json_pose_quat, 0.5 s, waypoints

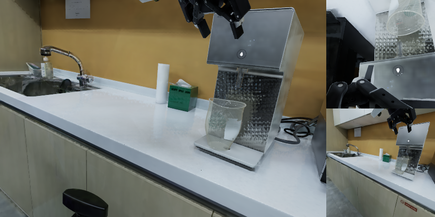R 505 -351 315, 65 -27 -72, 40 91 2, 84. Camera 58 -500 268, 82 51 -27, 55 -83 9
{"arm": {"position": [0.505, -0.351, 0.315], "rotation": [0.371, 0.196, 0.905, -0.067], "gripper": 0.084}}

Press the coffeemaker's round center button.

{"arm": {"position": [0.512, -0.355, 0.319], "rotation": [0.377, 0.184, 0.905, -0.075]}}
